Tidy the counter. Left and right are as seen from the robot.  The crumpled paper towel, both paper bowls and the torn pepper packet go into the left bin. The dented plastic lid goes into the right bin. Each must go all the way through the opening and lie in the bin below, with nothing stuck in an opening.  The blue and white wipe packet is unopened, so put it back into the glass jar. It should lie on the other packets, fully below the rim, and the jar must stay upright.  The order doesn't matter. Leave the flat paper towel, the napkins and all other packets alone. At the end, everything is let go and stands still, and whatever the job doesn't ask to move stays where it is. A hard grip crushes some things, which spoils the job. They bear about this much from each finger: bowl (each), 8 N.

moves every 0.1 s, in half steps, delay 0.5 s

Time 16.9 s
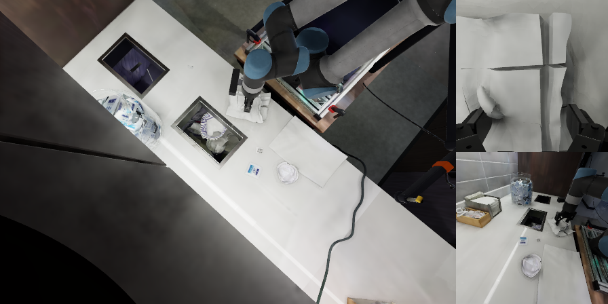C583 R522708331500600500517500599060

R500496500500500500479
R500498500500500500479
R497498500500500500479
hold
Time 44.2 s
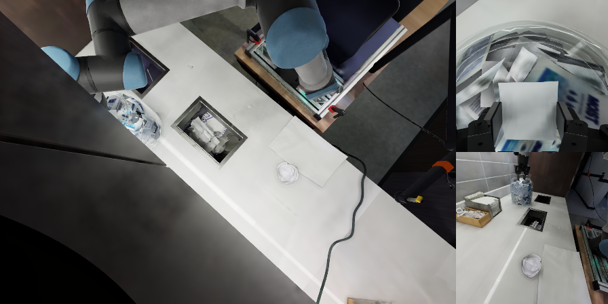C583 R400660298475597496483500598050

R506486500500500506500
R510470499498500510500
R523430501496500522500
R534400502494500532500
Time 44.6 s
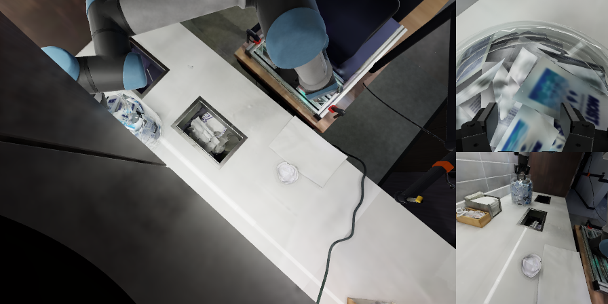C583 R400661298475597496483500598056

R559402506495500531500
R575424509496500520500
R608460516498500504500
R631476520500500497500
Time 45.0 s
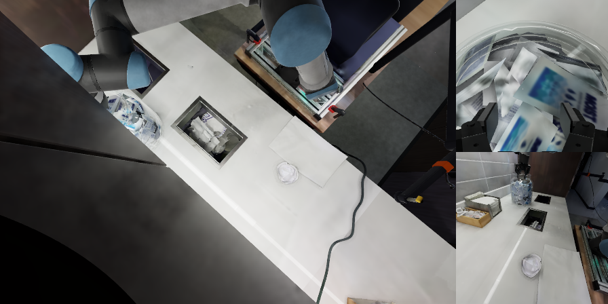C583 R401657298471595495483499598056

R647490521502500490500
R649490520502498490500
R650504506502488490529
R649514493502480490529
